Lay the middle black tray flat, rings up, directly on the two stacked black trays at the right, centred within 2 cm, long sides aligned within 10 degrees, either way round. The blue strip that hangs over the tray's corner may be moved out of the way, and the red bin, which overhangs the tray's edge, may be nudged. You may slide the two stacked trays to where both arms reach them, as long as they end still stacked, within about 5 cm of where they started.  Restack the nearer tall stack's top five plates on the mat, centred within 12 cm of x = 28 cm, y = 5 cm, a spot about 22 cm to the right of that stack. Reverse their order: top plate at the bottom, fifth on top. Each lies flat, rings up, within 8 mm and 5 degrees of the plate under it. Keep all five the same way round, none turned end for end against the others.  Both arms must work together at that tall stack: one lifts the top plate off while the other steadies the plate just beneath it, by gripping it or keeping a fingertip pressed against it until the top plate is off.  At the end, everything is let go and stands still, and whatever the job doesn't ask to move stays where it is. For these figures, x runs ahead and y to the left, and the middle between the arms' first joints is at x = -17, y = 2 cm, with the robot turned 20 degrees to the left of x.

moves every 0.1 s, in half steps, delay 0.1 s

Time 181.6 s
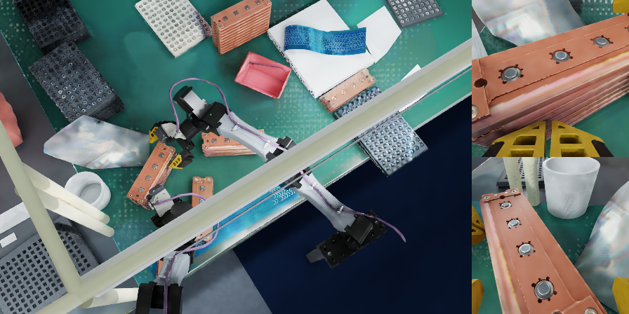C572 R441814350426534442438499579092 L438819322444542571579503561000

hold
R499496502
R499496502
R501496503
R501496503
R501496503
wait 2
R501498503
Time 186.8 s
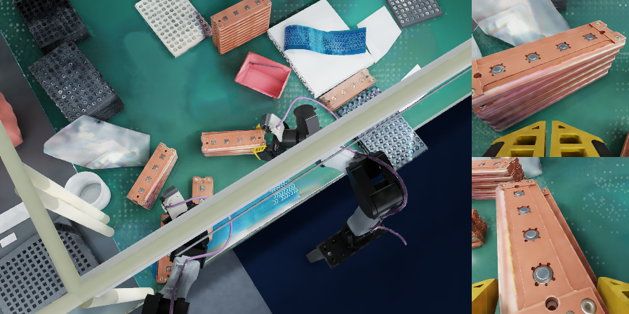C572 R511815365410542513520513597069 L448815319446544572581503559000

R498478521522500514490 L499470488506492501500
R498486521518500512490 L499468488506492501500
R498492521518500512490 L499470488506492501500
R496492520517500511490 L498474490506494501500
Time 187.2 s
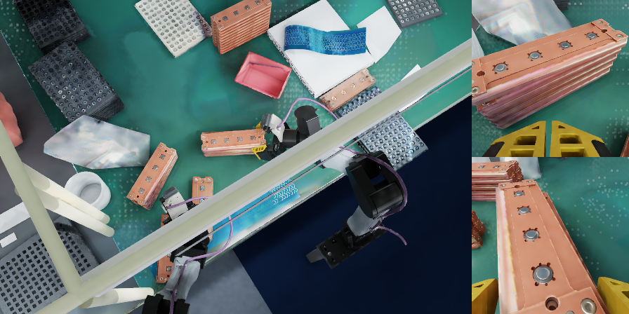C572 R511815366410540514520511597069 L448813318445543571580503560000

R497490519515500510490 L497484494
R496482520517500511490 L497496496
R496478520517500511490
R497480519517500511490
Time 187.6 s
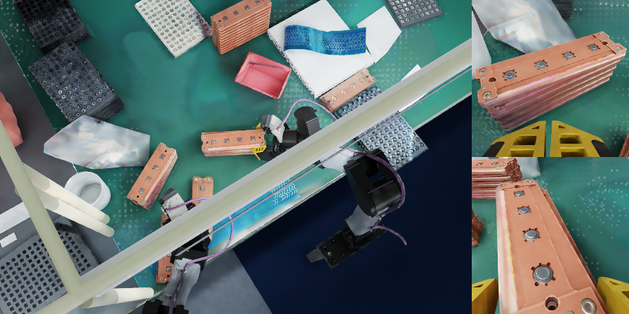C572 R511816366410540514520511597069 L448811318443541571579502562000

R497480519515500510490
R496482516513500509490
R495480513513500509490
R495480509511498508490
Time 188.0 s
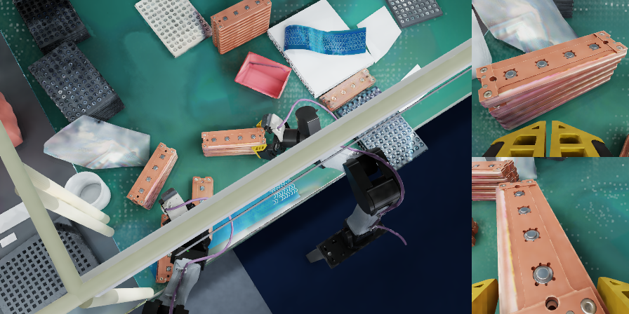C572 R512816367409539516521508597069 L448811318443542571579503562000

R495484504508498506490
R496490503505498503490
R496494498
R497498496
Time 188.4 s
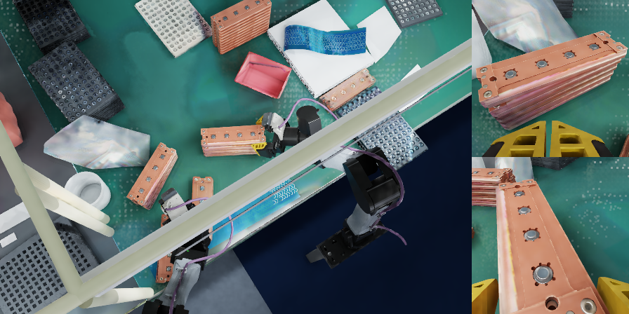C572 R511814368408535518521505598069 L448811318443542571579503562000

hold
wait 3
R501506498503500499490
R501512498504502500490
R503516499507502499490
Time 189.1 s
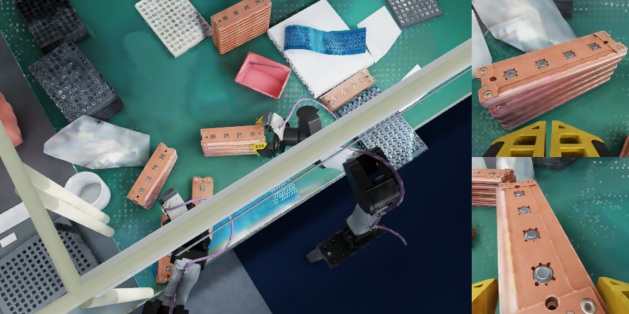C572 R511813368408535518520505598069 L448811318443542571579503562000

R503522499507504499490
R503520504510504498490
R502514505510504498490
R502508508508504498490
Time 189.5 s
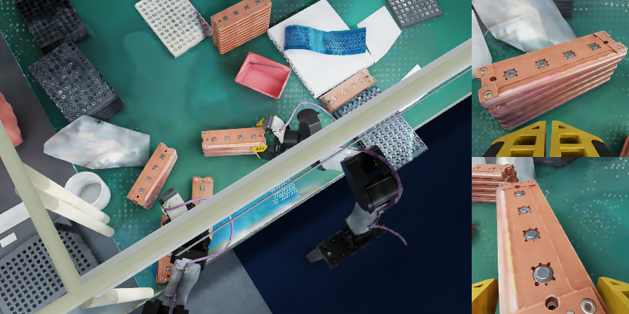C572 R512816367408535518520504598069 L448811318443542571579503562000

R502504508508504498490
R502504508506504497490
R502506505506504497490
R502506505505504498490
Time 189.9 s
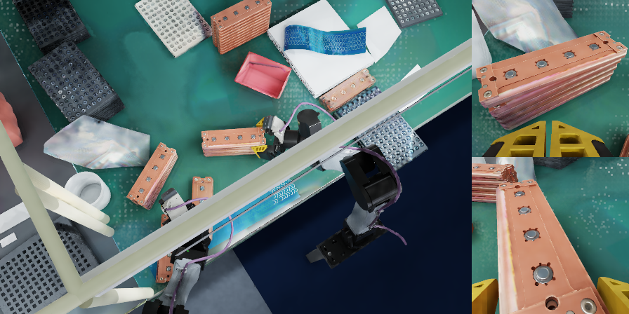C572 R512816367408534518520502598069 L448811318443542571579503562000

R503506506504504497490
R503506506504504497490
R502504505
hold
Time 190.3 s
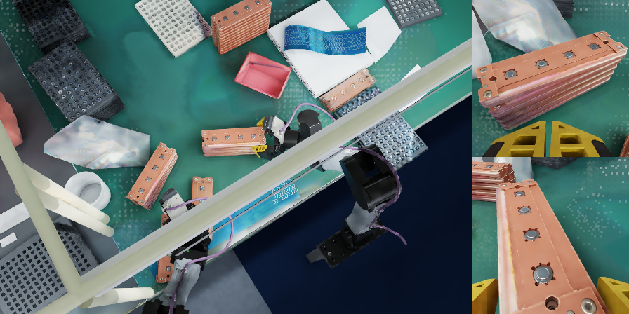C572 R512817368408534520521500598069 L448811318443542571579503562000

hold
hold
hold
hold
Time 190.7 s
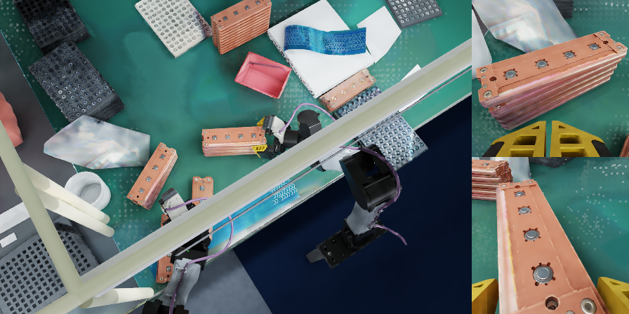C572 R512817369409535521522500597068 L448811318443542571579503562000

R498508499
R496516498501498503490
R496518498
R497514496
R499508497500498500525
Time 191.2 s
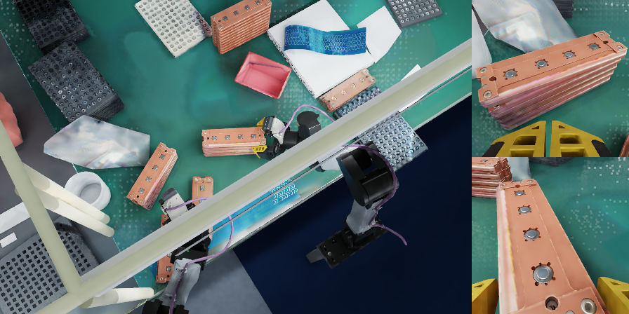C572 R512819369408534521522498598068 L448811318443542571579503562000

R500506496498500499525
R500506496496500498521
R501512494495500497500
R502516492493500496500
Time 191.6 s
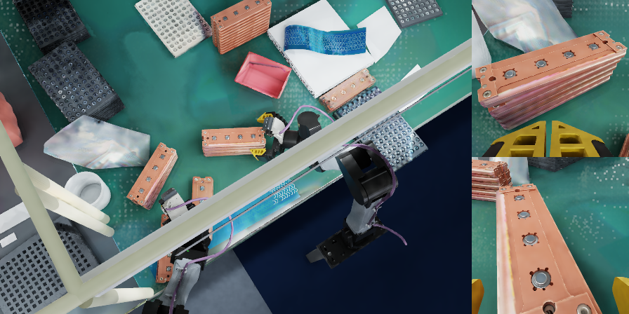C572 R511818369408531522522496597092 L448811318443542571579502562000

R503516490491500495500
R503492490491500495500 L506482492500500500518
R503466490491500495500 L513460484500500500518
R509434491493500496500 L512454482499500502532
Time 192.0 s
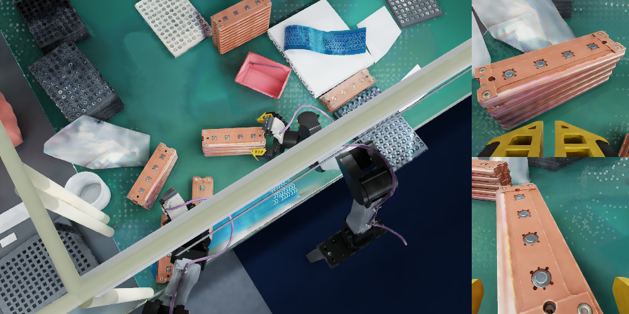C572 R512818369408533521522498598092 L449810317444541572579502561017

R514402494 L507452479497498501519
R512416499 L498472483495494502510
R522422498 L494484481492494502519
R537430495494498499500 L495486479492494502519
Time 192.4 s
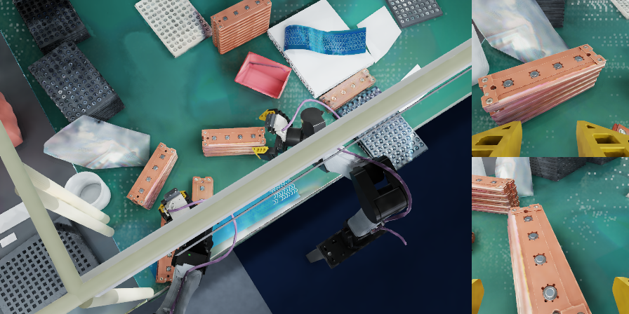C572 R513807367408532522522497598092 L452804317446541574581500559040

R542428493494498499500 L495482479494494503510
R543412491 L496474482496492503520
R539414487 L496472482498492504520
R538424484497494501500 L494474481498492504510
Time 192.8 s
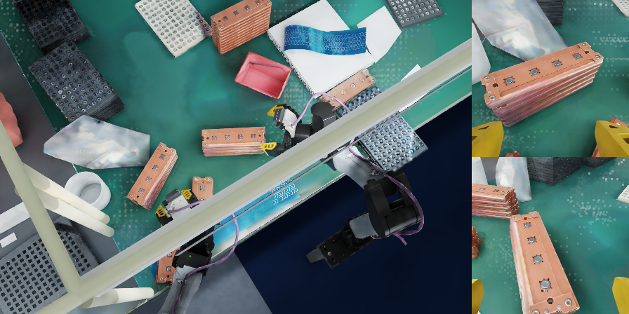C572 R519798368409533523524498597092 L453802315447542573581501559069

R529438484496494500500 L490478481497492505500
R525448484496494500500 L487480482497490505519
R520452483496494500500 L488482484497490505519
R521450486 L488482484497490505510
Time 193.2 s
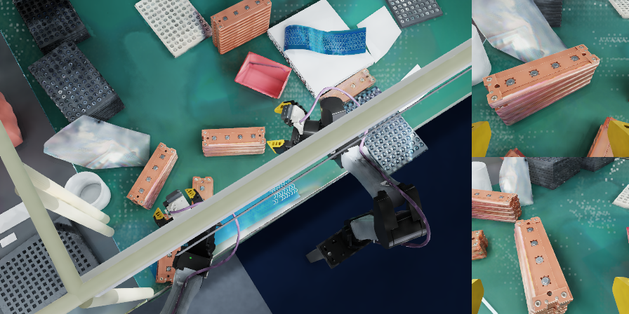C572 R523792367409534522523498597092 L454800314447542574581500558087

R518450487 L488480484497490505500
R516450488 L488480484498490504500
R513452489 L487480486498492504500
R515452490 L487482486497492505500
